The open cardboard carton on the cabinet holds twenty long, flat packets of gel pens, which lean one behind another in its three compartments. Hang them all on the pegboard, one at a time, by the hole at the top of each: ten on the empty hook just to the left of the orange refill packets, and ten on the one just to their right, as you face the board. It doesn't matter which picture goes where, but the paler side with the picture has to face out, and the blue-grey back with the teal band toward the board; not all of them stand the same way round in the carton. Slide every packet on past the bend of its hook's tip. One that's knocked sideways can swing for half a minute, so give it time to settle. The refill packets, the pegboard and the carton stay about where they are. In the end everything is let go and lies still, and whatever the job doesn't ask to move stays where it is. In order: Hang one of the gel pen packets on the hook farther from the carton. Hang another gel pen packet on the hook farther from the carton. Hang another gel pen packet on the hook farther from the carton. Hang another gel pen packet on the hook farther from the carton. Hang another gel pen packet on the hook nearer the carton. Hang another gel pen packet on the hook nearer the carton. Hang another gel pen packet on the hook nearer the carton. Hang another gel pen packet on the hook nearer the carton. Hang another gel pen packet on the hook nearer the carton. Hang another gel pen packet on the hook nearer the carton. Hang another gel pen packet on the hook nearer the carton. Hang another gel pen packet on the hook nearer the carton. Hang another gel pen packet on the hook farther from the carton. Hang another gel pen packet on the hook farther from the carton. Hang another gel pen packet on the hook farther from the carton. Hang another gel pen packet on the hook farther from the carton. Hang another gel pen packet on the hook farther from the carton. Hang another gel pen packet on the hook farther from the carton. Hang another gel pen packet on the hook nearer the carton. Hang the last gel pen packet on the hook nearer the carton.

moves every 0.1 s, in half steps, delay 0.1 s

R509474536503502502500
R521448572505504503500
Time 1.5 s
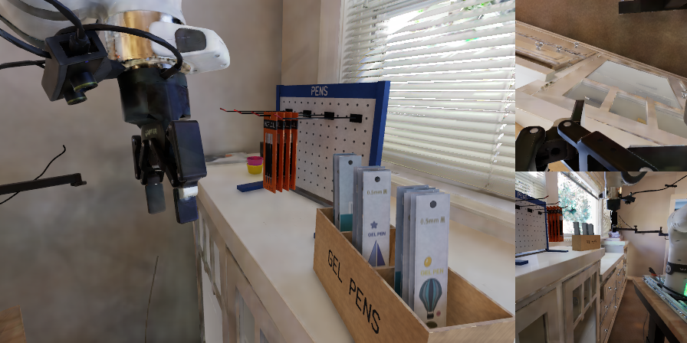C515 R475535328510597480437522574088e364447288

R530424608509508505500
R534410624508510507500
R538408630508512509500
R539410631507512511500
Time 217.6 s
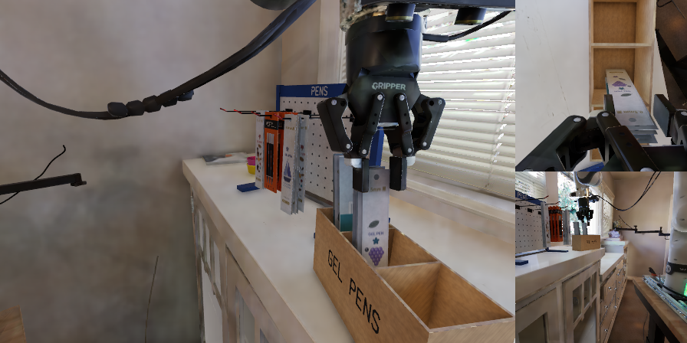C515 R534524327503599484401500484033e416443313

R503498499500500500486
R503498499500500500486
R501498498500500500486
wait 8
R499486497
R500472496
R498426499
R494386506
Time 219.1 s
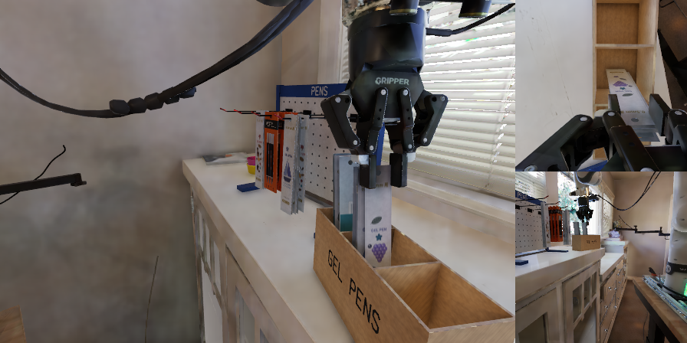C515 R535522327504599484401501484033e416443313

R492400507
R491432508
R489470507
R488492505
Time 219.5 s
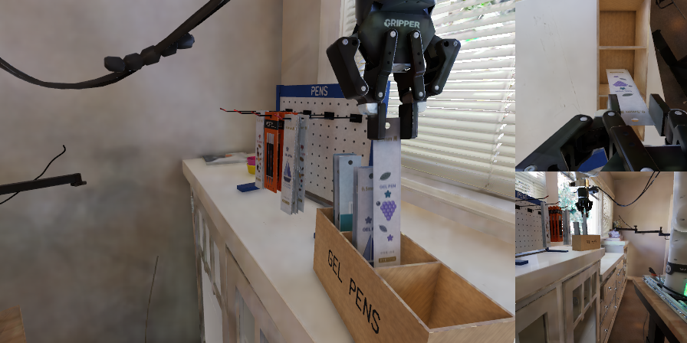C515 R536508327504599485401502484033e416443313

R488500505
R491498504
R494498503
R496498502
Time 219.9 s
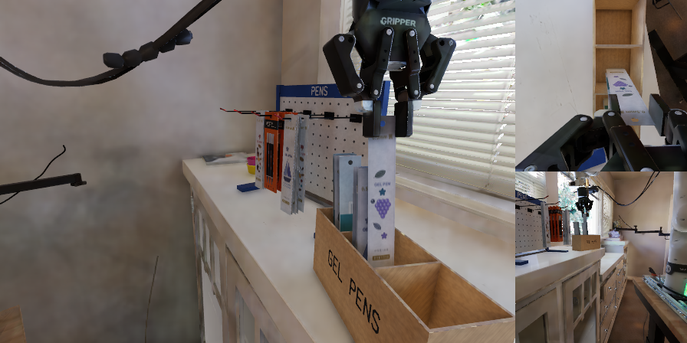C515 R535509328503599484401500483033e416443313

hold
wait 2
R498452503
R498408508
R472400505499512497490
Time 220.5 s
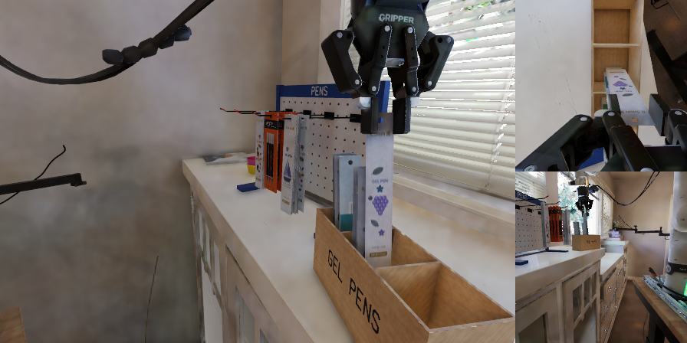C515 R534505328502599484401499484033e415442313

R451412501500522496490
R445444496500524496490
R430470494501532494490
R415488495501538494490
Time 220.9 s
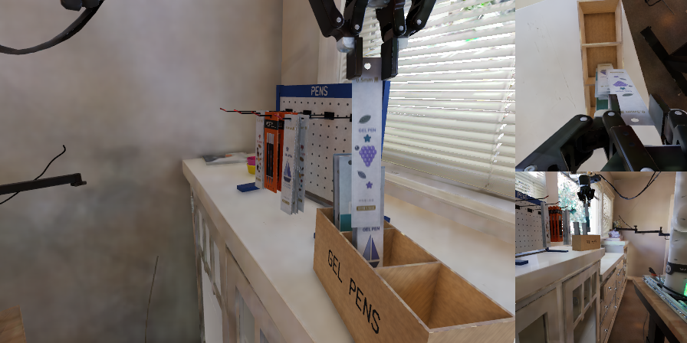C515 R528492328502599484400501494033e410441312

R422502494500534496490
R423516513503538495490
R426526531505544496490
R430538549507550495490
